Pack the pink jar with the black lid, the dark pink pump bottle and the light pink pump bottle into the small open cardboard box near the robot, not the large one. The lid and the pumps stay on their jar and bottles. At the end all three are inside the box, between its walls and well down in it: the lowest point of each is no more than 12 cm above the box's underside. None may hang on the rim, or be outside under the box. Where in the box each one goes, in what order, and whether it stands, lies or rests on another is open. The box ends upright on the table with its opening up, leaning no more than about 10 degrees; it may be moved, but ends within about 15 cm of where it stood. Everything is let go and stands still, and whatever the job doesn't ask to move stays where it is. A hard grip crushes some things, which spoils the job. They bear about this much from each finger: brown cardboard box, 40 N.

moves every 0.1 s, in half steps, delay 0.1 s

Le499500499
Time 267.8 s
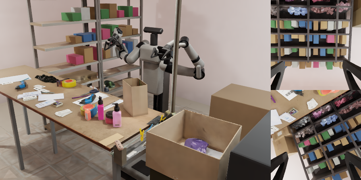C520 R442597753449562441547462420089e469627845 L533596668437538432574503433089e619634712

L496498498e497498494
L492496497501504501500e496496487
L486492497503506503500e494494481
L480488496504508504500e491492476
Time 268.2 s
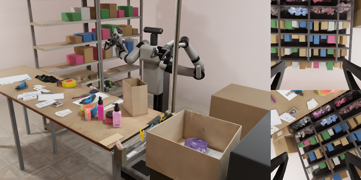C520 R442597753449562441547462420089e469627845 L532596667436539434573504432089e618634710

L478484496504508504500e489488470
L473480494504508504500e486484464
L471476494506510503500e485480460
L466472498506512503500e482476457
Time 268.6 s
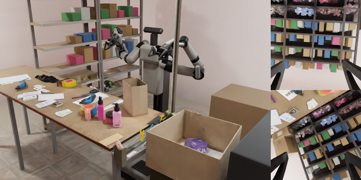C520 R442597753449562441547462420089e469627845 L527595666431540440568509428089e616632705

L465468500506512503500e481472455
L463468501506512503500e478468455
L459466502506512500500e478464455
L457464506504512499500e478456455
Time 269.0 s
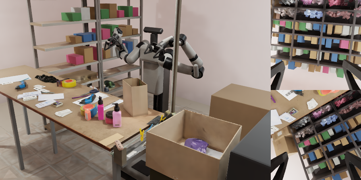C520 R442597753449562441547462420089e469627845 L519591666425543449561514422089e612626696

L458462511504512499500e478452458
L460464512506512497500e478448461
L458466514506512495500e478442464
L460464518506512492500e478436466
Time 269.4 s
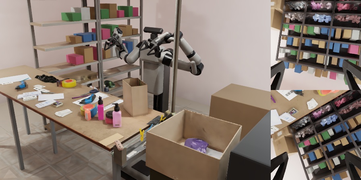C520 R442597753449562441547462420089e469627845 L510586669422548459554517417089e608617688

L464466522505510490500e479432473
L468466524503508489500e481430479
L469472525502506487500e484428485
L473474524502504487500e486428491
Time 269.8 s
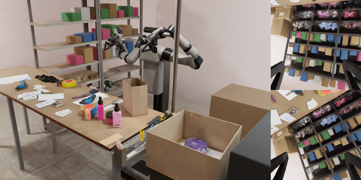C520 R442597753449562441547462420089e469627845 L502582673424557468549517414089e603604682

L479476527502502485500e489426499
L485480528504500483500e491426505
L489480526502498485500e495428513
L495484524501496486500e499432517
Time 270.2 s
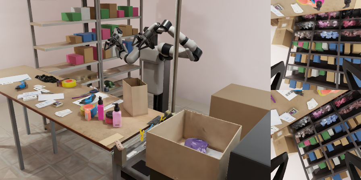C520 R442597753449562441547462420089e469627845 L498580679431567473549515414089e601590682

L502488523499494484500e502436523
L506492522501492483500e503438527
L509494519501490483500e507442531
L513494518501490486500e510448534
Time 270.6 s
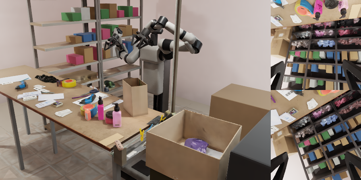C520 R442597753449562441547462420089e469627845 L498580684442576472553510416089e601578686

L518494516499488487500e512454537
L522498512499488487500e514458539
L524500511501488489500e515464540
L525500510502486490500e517468539
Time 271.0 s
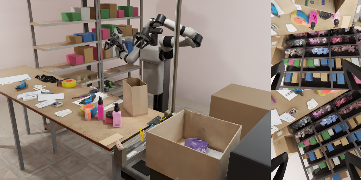C520 R442597753449562441547462420089e469627845 L501582688453583470560505420089e603569693

L525502510502486490500e517474539
L525502507500488492500e515478538
L525500507499488493500e515482535
L524500505500488494500e515486532
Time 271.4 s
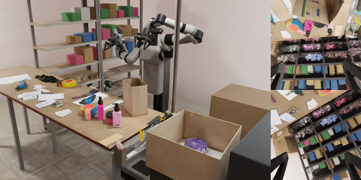C520 R442597753449562441547462420089e469627845 L506584691462587469566502425089e606564700

L522502504502488496500e516490529
L520502501500490497500e513492526
L518504502500492497500e512494522
L514502501500494497500e508496517
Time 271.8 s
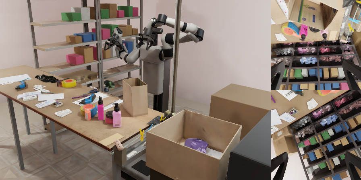C520 R442597753449562441547462420089e469627845 L510586692467589467571501430089e609562705

L511502501500494497500e506496513
L506498500e504498507
L503496497e503500503
L502496496
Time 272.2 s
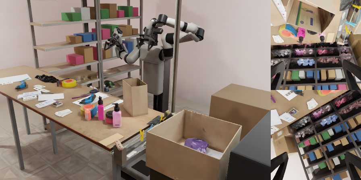C520 R442597753449562441547462420089e469627845 L512586692470589467573499431089e610562708

L502498496
hold
hold
hold
hold
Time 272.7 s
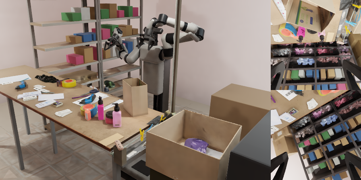C520 R442597753449562441547462420089e469627845 L512586692469589466573499432089e610562708

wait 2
L493500495503498500500e495500494
L478504485510494505500e487502482
L456510470517488509500e473506468
L436520453522482512500e460508456
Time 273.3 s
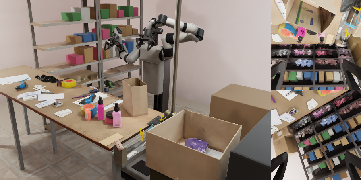C520 R442597753449562441547462420089e469627845 L510587690470590469576504435089e608562705

L418542439528478513500e443512444
L403560432526474511500e429514440
L397588423525468507500e415516439
L398616417520464498500e402518443
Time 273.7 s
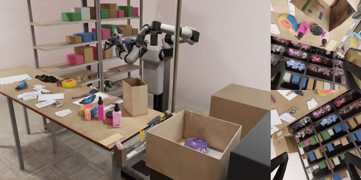C520 R442597753449562441547462420089e469627845 L494598675469593480587520455089e596565695

L402632416509464495500e393518451
L412646415496466490500e388518464
L429644416484470488500e388518475
L446630414472474487500e390516486
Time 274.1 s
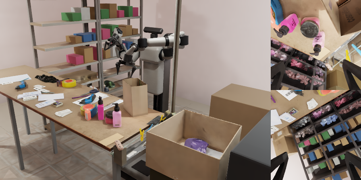C520 R442597753449562441547462420089e469627845 L478628655481596477597515484089e576569686

L457608414464482487500e397516497
L464578416458488490500e405514505
L467548428458494492500e419512512
L467520440461502495500e434508514
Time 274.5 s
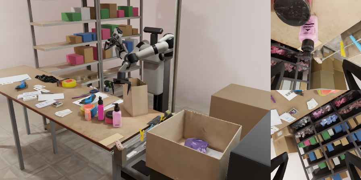C520 R442597753449562441547462420089e469627845 L474652636497588452600502497089e557573685

L470502455468504497500e451504512
L479494473479504500500e471502510
L483492491490504501500e488498505
L489490497
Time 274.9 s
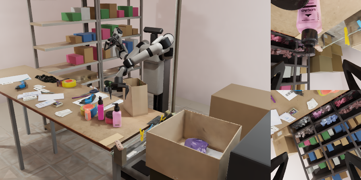C520 R442597753449562441547462420089e469627845 L470655628499578438600499497089e548575686

L494490497
L496494498
L494492500
L494494500
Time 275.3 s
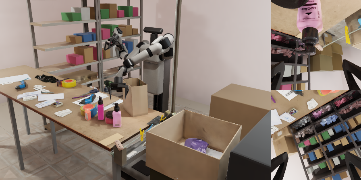C520 R442597753449562441547462420089e469627845 L470654628499577437600499497089e548575686

L496496501
hold
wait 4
L497524497496502501491
L495550491490504501491
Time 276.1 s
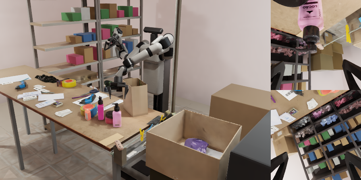C520 R442597753449562441547462420089e469627845 L469653627498576435600500496087e547575686

L498568491492504500489
L503574492496502498494
L499556487496502501500
L499546484
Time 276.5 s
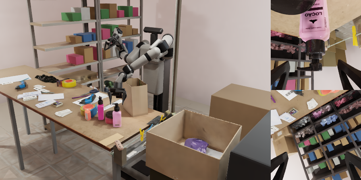C520 R442597753449562441547462420089e469627845 L468663625495572431600500492073e544581685

L504542483499500499500
L504536483
L503524492500500500491
L501514499501500499491
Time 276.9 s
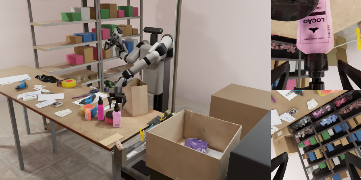C520 R442597753449562441547462420089e469627845 L467669622494571430600500492071e542585684

L501508501501498499482
L503506500500498500482
L504508502501498499482
L506508500501498499482
